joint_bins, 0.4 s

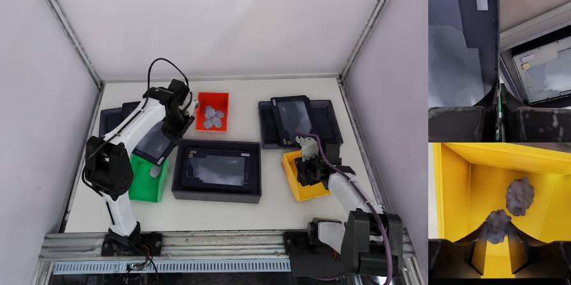R joints -6 64 26 -23 -14 -22, 230 -302 29, 51 19 -84, 35 -94 -1, 29. L joints -24 108 95 -66 0 4, 337 158 130, 18 -9 -98, -47 -88 -1, 2. Camera -174 -1 953, 52 3 -85, -1 -100 -3

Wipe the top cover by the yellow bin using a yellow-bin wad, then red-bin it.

131 112 165 100 144 149 37 85 108 106 126 141 178 0
